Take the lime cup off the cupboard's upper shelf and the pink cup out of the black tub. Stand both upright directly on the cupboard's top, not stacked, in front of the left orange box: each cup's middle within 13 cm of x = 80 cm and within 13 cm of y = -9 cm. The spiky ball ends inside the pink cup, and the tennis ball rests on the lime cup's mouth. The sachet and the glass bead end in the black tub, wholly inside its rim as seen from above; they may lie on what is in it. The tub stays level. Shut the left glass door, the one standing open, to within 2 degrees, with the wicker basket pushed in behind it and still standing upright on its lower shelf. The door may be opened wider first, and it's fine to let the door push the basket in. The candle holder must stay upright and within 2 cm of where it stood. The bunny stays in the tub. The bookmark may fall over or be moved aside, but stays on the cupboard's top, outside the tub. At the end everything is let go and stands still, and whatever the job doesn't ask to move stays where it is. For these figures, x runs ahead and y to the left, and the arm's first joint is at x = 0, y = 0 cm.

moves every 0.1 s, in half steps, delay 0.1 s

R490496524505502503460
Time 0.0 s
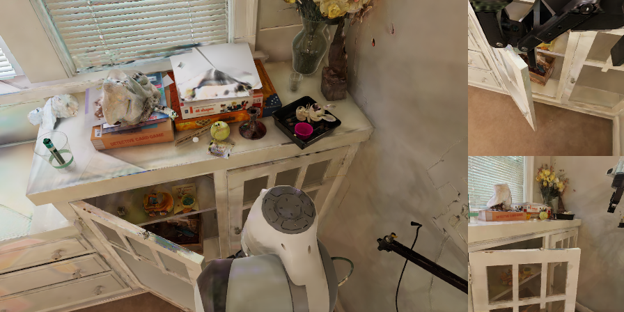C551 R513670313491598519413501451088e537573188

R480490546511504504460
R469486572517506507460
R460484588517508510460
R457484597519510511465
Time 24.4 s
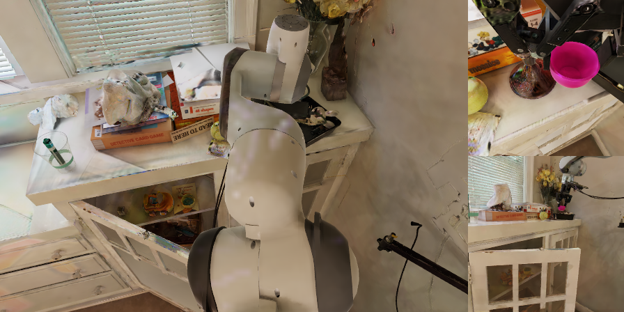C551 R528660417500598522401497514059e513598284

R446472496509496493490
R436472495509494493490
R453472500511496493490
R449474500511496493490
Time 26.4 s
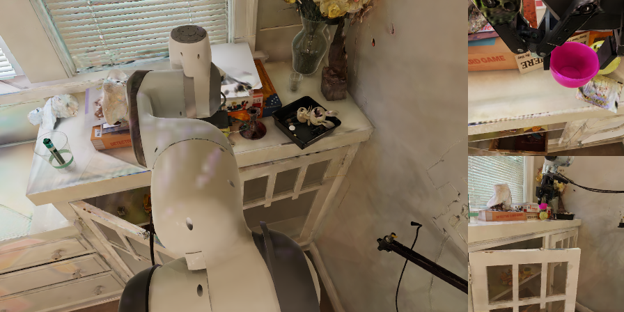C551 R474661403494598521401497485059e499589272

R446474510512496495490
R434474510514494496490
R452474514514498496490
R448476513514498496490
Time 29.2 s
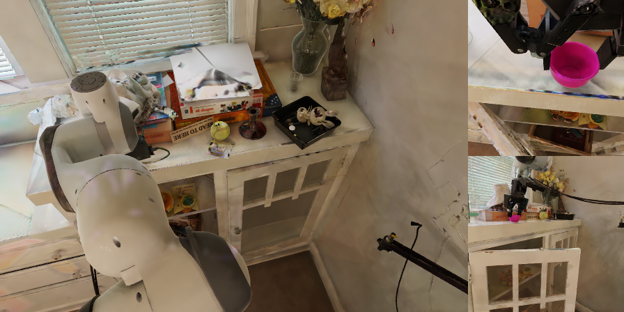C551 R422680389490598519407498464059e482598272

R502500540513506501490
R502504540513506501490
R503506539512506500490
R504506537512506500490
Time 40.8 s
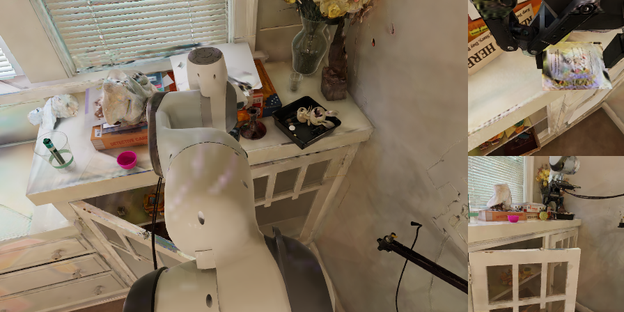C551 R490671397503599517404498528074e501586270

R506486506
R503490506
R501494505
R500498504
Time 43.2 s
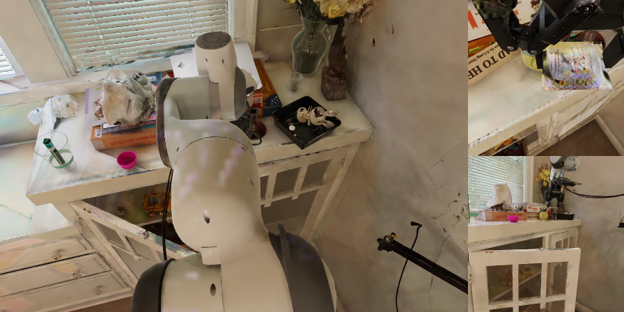C551 R499664404507598520402502522074e503588272

R559474549502466501490
R561480545501464503490
R538488534500472504490
R541494529501472505490
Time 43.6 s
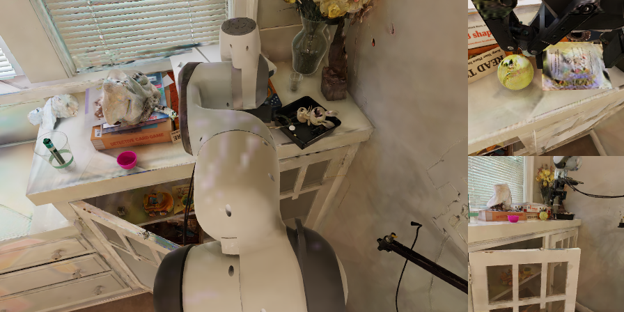C551 R512659411507597523400505508074e507591277

R547498527502468504490
R555498528504464505490
R566498530505462503490
R572498531507462504490
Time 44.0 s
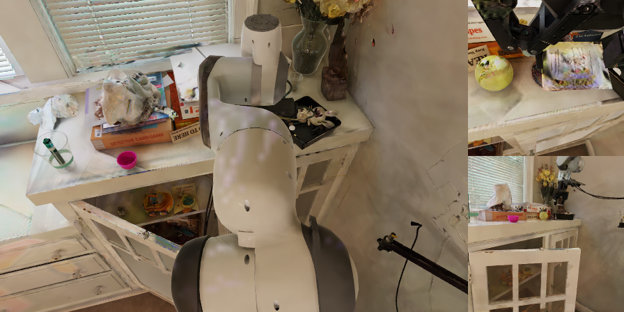C551 R523658415505597524400507493074e512594280

R571498533507462504490
R570500534509462505490
R572502535510464503490
R560502533509468505490
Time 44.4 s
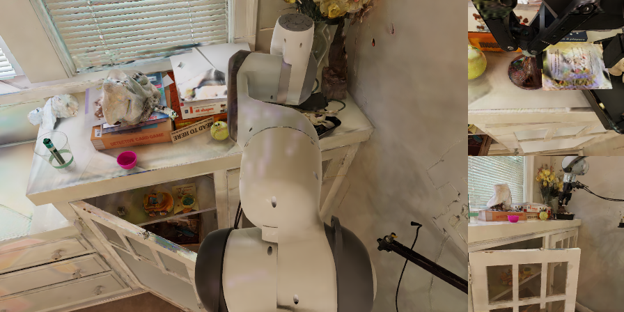C551 R537658418502597526403508477074e518596282

R560502533509470505490
R561502534509472505490
R544502528507478504490
R549508524506478506490
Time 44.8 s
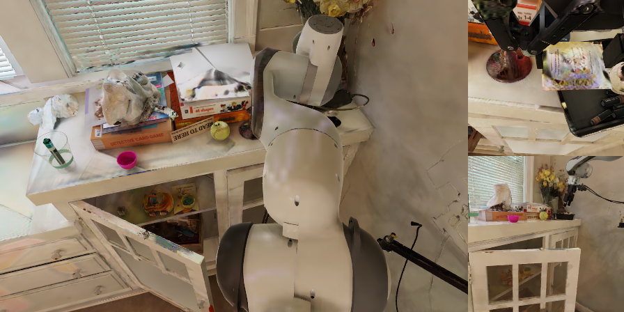C551 R550659421500596528407510465074e524600285

R551512523504478505490
R539510521504482505490
R535524519504484505490
R527538518505484508490
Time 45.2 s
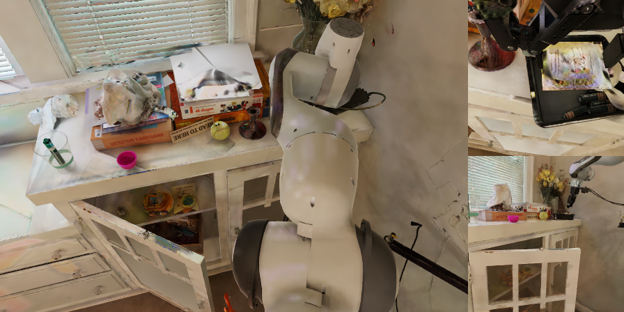C551 R561662423499596529410512457074e530605288

R511554516505486508490
R503560515505490508490
R494544515506492506490
R487540513506494506490
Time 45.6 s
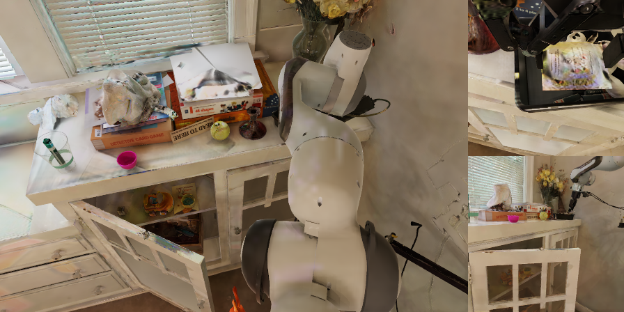C551 R565669423497596528412511454074e532608289

R484536511506496506490
R484534507506496506490
R485530505505496508490
R484526504505496508490
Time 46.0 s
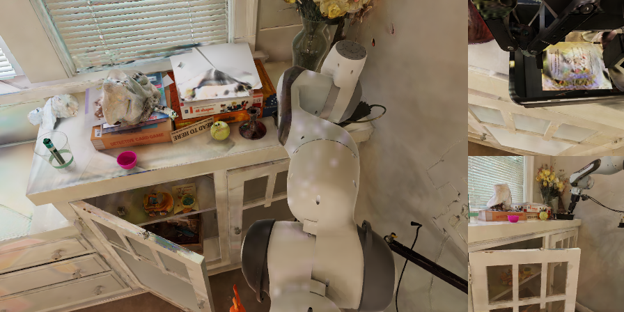C551 R565675425498596529412512453074e532610290

R483528502505496508490
R483532502505496508490
R484538500505496508490
R483542497503496506490
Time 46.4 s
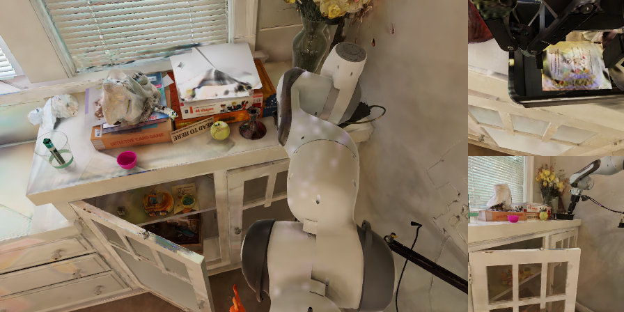C551 R565676425498595530413513453074e532610290

R481544496502498508490
R482542494500498507490
R482540494500498507490
R483538493500498507514
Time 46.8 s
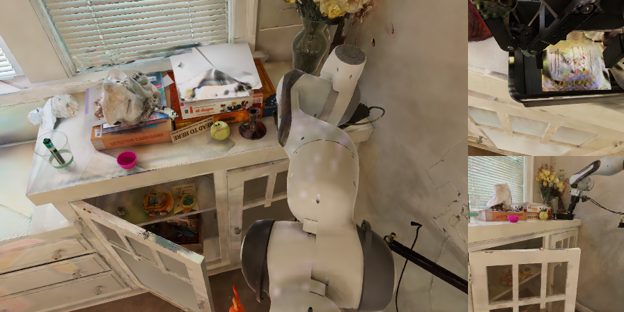C551 R565677426498595531413513453074e532610290

R483536493500498507509
R483536493500498507509
R484528495500498507500
R486510501504496505500
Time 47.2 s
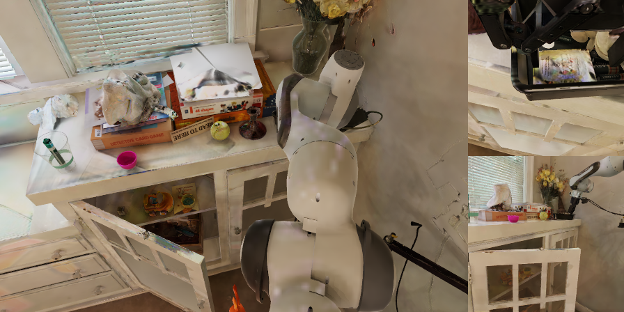C551 R564681425496596529412511453083e532610290

R490492501
R492490498
R491490495
R494492494
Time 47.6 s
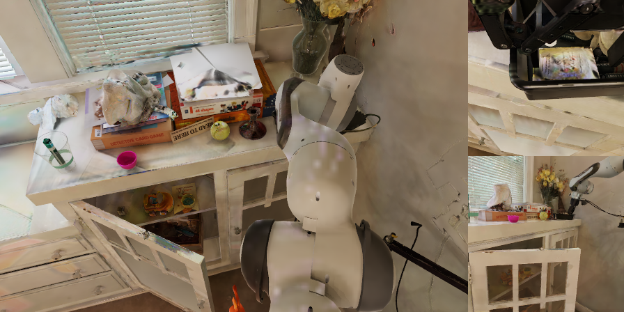C551 R563682426495595531413511452082e532610290

R496492495
R500494496
R501496498
R501498498
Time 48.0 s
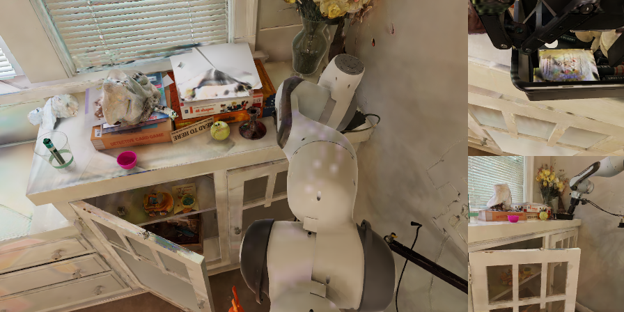C551 R563682425494595531413510452082e532609290

hold
hold
hold
R500476496
R499450490
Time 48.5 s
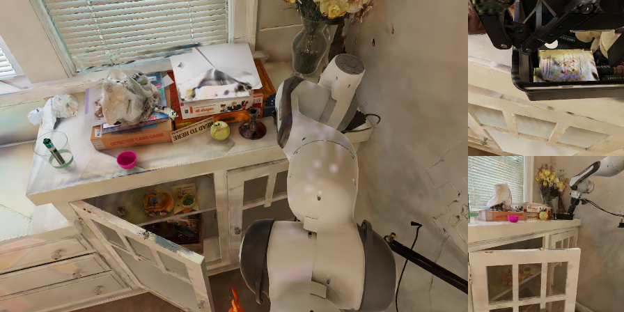C551 R563681425494595531413510452082e532608289

R496418475
R496398456
R496412428496500502500
R499436404
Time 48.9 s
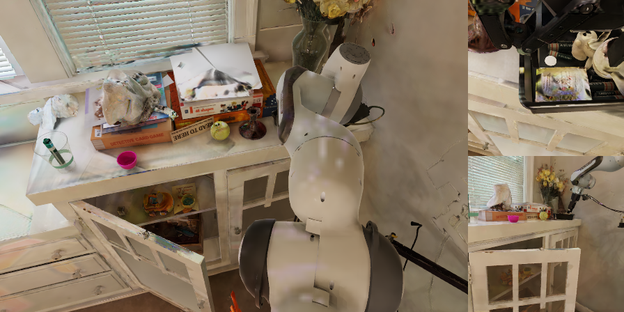C551 R561670423493594533413511452082e531603286

R501462389495498501500
R489490384495498501500
R481506387497498501500
R473516389499498502500
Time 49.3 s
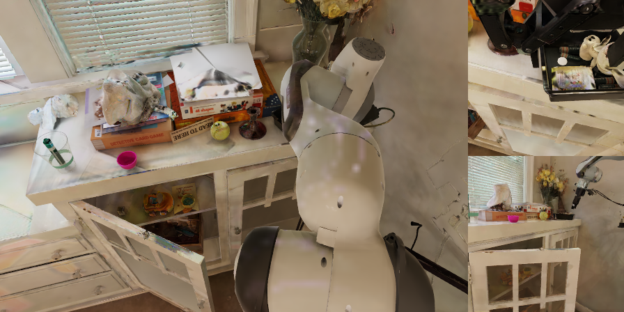C551 R560664411490594532413508450082e529590276

R480514416
R468516428
R458520438503500499500
R447524441503498499500
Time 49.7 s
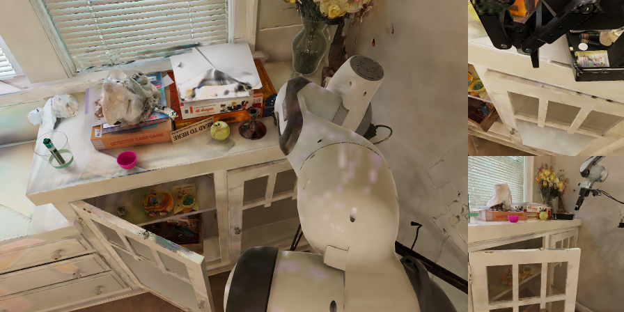C551 R554667398488594531414506449082e527581266

R459518455
R455518462
R449518468503502499500
R439524469504502500500
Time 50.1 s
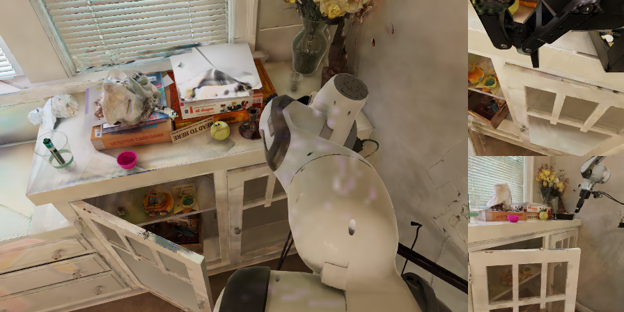C551 R545672391487594530415505447082e524577260

R455516478
R451518480
R448518481502506501500
R438522482503506502500
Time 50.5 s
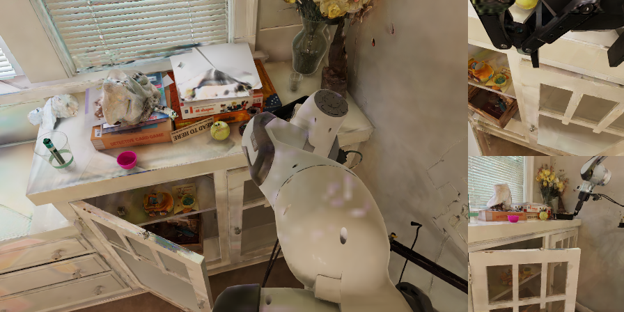C551 R535677386486594531416505446082e522575256

R455514490503506502500
R451516489503506502500
R448516490503506502500
R438520487503506502500
